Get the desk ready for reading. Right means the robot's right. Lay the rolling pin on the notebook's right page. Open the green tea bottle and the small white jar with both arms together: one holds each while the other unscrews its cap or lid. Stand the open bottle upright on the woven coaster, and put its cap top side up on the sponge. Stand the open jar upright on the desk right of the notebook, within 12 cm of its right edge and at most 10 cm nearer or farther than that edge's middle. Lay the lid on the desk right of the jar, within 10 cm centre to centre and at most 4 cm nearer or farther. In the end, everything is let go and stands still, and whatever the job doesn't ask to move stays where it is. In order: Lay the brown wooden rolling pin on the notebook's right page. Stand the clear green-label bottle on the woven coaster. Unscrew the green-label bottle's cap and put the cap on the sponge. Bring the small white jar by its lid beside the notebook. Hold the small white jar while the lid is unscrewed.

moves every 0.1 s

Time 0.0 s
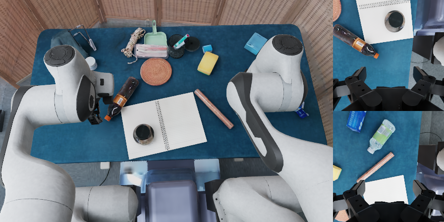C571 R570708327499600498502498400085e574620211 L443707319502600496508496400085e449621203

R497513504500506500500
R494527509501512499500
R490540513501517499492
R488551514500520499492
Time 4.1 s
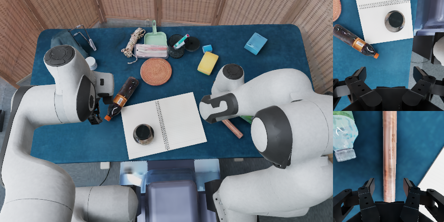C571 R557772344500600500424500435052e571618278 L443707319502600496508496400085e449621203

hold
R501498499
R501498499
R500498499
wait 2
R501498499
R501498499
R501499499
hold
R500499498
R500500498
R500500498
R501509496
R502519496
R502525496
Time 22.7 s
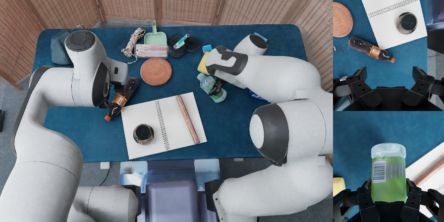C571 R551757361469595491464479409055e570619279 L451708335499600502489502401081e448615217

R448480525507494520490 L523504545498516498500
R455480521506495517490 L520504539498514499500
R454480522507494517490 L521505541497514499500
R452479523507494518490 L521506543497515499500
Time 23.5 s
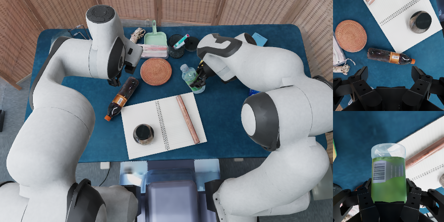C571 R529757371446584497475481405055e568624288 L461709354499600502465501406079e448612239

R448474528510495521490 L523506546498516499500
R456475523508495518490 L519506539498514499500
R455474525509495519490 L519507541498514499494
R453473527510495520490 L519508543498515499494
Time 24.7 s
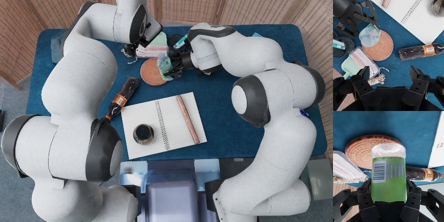C571 R497758387419559504488491401055e567637305 L477713385501600503434503425073e453618269

R451473530512498521490 L523523540497517501500
R460472525510498518490 L518520531496514501500
R470477521509498515490 L516525523496512501495
R480479517508499512490 L513528515497511501495
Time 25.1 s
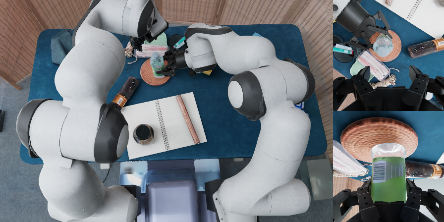C571 R489761391414551506490495401055e566643310 L483718392501600502426502433069e455622278

R484479514507500511490 L511529510497510501500
R486479513507500510490 L510527508498509501500
R485481512506500509490 L509523508499507500500
R485481512506500508490 L507520508499506500500
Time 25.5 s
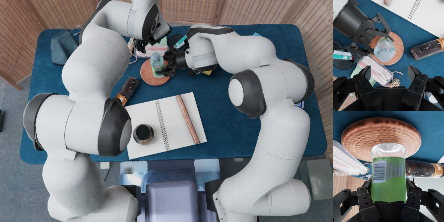C571 R489761392412548506491496401055e567645312 L486724393500600501423501437068e456624282

R485481512506500507490 L506518507499505500500
R485481511506500507490 L505517507499504500500
R485480511506500506490 L504516506499503501500
R485480511506500506490 L504517506500503501500
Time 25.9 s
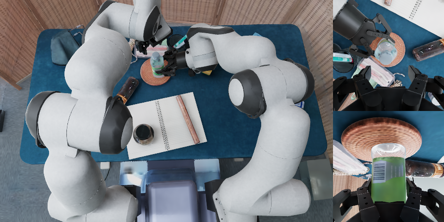C571 R489761392412547506491496400055e567645312 L487726393500600500422500438068e456625283

R485480511506500506490 L505517506500503501500
R485480511506500506490 L504515506
R485480511506500506490 L503513504
R485480511505500506490 L501511504
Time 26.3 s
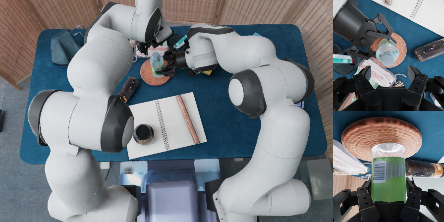C571 R489761392412547506491496400055e567645312 L488728393500600501421500439068e457626284

R485480511505501506490 L501509504
R485480511505501506490 L500508504
R486480511505501506490 L500508504
R486480511505500506490 L500508504
R486480510505500506490 L501506504
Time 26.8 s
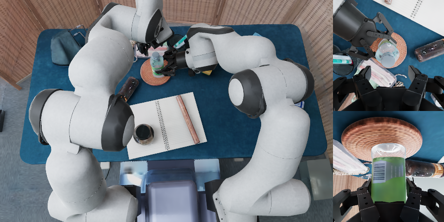C571 R489762392412547506491496400055e567646312 L488730394500600500421500439068e457627285

R486480510505500506490 L500503503
R486480510505500506490 L500500503
R486480510505500506490 L499498502
R486480510505500506490 L498498501
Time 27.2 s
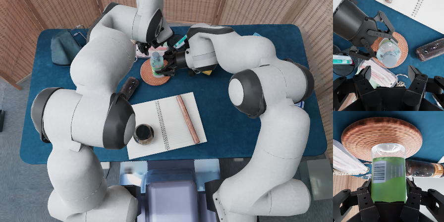C571 R489762392412547506491496400055e567646312 L488731395500600500420500440068e457627286

R486480510505500506490 L499498499
R486480510505500506490 L499499498
R486480510505500506490 L500500497
R486480510505500506490 L500500497
R486480510505500506490 L500500497
R486480510505500506490 L499500497
R486480510505500506490 L499500497
R486480510505500506490 L499500497
R486480510505500506490 L499500497
R486480510505500506490 L500500497
R486480510505500506490 L500500498
R486480510505500506490 L500500498
R486480510505500506490
R486480510505500506490
R488476509505500506490
R490472507505500506490
R490471507505500506490
R490469507505500506490
R490469507505500506490
R490469507505500506490
R490469507505500506490
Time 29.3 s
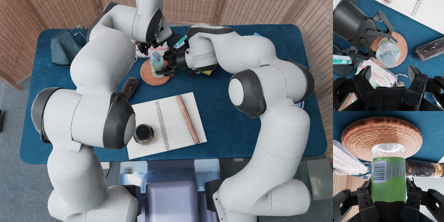C571 R489761392412547506491496400055e568645312 L488731395499600500420500440068e458627286

R490469507505500506490
R491471506505500506490
R493475503504500505490
R497482500502500503490
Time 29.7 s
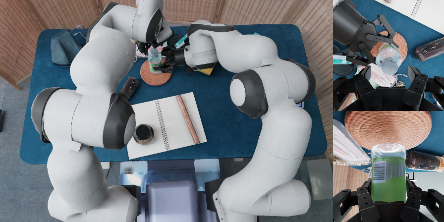C571 R486755395410542508491500400055e568645311 L488731395499600500420500440068e457627286

R500491497
R502498495
R502503494
R502504495
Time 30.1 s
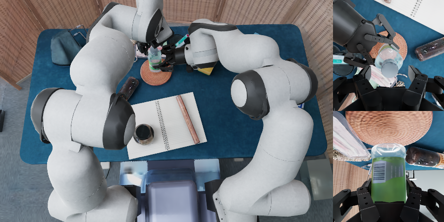C571 R486753394409542508491500400055e568643310 L488731394499600500420500440068e457627286

R501503497
hold
hold
hold
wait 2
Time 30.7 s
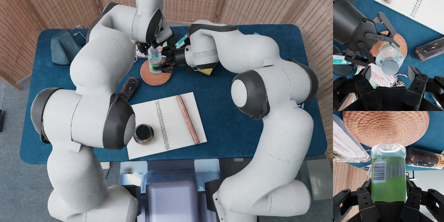C571 R487754394410542508491500400055e568643310 L488731394499600500420500440068e457627286

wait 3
L501503498
L502507496
L502507496
L502505498
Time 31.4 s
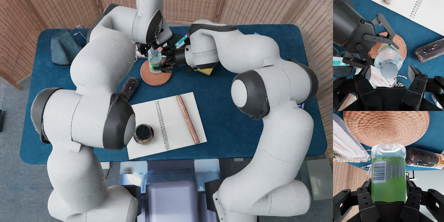C571 R487754394410542508491500400055e568643310 L488732393499600499420499440068e458627286

L502502500
L502501501
L502500501
L502500501
